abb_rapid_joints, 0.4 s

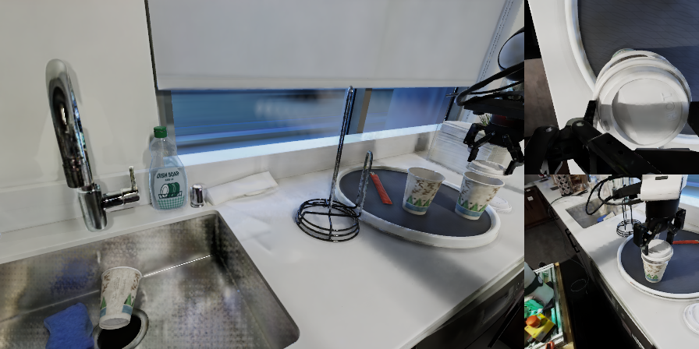R joints 2 0 -29 -121 0 122 63, 489 -244 162, 0 0 -100, 100 1 0, 80. Camera 146 547 392, 84 -36 -41, -37 -93 5
MoveAbsJ [2.0,0.3,-28.5,-120.5,-0.2,121.8,63.0], vmax, fine, tool0;
g_MoveTo 80.3;

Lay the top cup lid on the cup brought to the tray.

MoveAbsJ [2.0,1.5,-28.5,-121.6,0.9,123.8,62.5], vmax, fine, tool0;
g_MoveTo 40.3;
